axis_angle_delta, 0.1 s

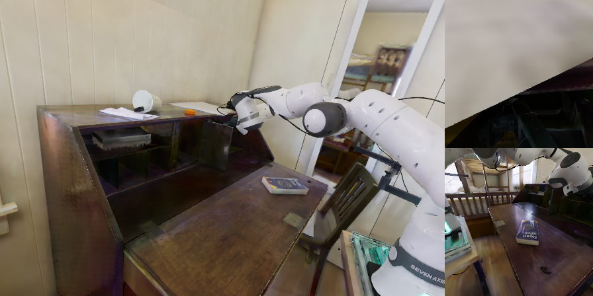R 791 -536 146, 81 -27 -52, -31 -95 0, 42. Camera 349 594 448, 32 -89 -33, -91 -39 16

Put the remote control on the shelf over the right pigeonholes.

position: 0.0 -0.3 0.1; rotation: -0.53 -0.48 -0.70 0.3; gripper: 0.2
